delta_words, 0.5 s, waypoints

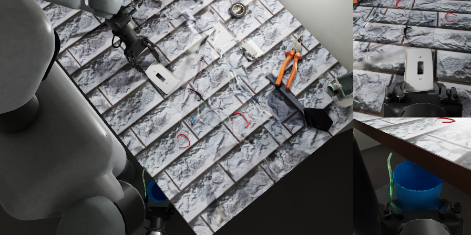R -59 1266 44, 3 58 81, 100 0 -4, 79. L -85 1136 456, 47 77 -43, -68 1 -73, 65. Camera 1149, 0 97 24, 100 0 0

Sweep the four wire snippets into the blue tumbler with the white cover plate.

R tipaway 0 close 40 L right 6 up 2 near 72 tipnear 1 close 41
